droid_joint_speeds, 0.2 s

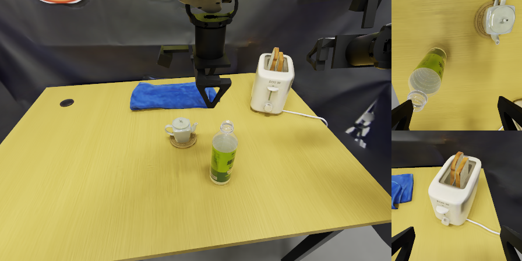R joints -70 -75 55 122 -118 -34 -57, 618 -318 301, 88 0 -47, -1 -100 0, 89. L joints -26 178 29 -96 -88 -28 -57, 545 -3 260, 0 0 -100, 100 -1 0, 89. Torso joints -548. Base. Head -5 44. Camera 162 55 508, 72 -6 -69, -8 -100 -1

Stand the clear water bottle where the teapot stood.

[0.03, -0.01, 0.01, 0.01, 0.03, 0.02, 0.03, 0.01, 0.11, 0.00, 0.15, -0.22, 0.18, -0.12, 0.14, 0.00, 0.000, 0.000, 0.000, 0.00, 0.00, 0.00]
